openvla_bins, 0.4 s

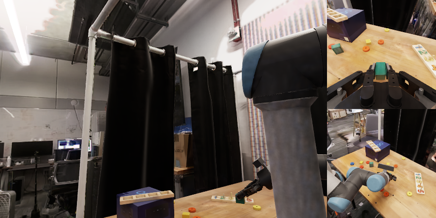R 330 361 765, -65 66 37, 56 10 82, 22. Camera 369, -5 -99 15

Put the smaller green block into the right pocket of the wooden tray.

82 90 131 127 97 133 0
